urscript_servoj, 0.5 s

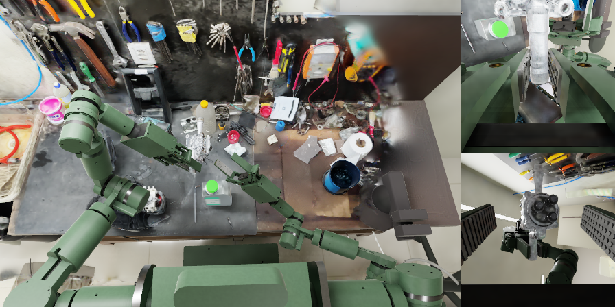R joints 111 -79 17 85 38 43 -93, 405 13 393, 46 70 54, 10 57 -82, 85. L joints -151 -110 107 -103 -65 136 -78, 357 98 458, -14 -54 -83, -10 -82 56, 18. Camera 69 -7 1296, 36 0 -93, -2 -100 -1
servoj([1.9375, -1.3735, 0.3047, 1.4877, 0.6583, 0.7442, -1.6276]) # right
rq_move(1) # right
servoj([-2.6369, -1.9232, 1.8752, -1.8063, -1.1424, 2.3718, -1.3591]) # left
rq_move(200) # left

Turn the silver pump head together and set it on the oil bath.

servoj([1.7864, -0.9324, 0.5341, 1.9753, 0.6466, 0.2140, -1.6826]) # right
rq_move(0) # right
servoj([-2.4558, -1.7725, 2.0438, -2.0485, -1.2384, 2.4846, -1.5312]) # left
rq_move(255) # left
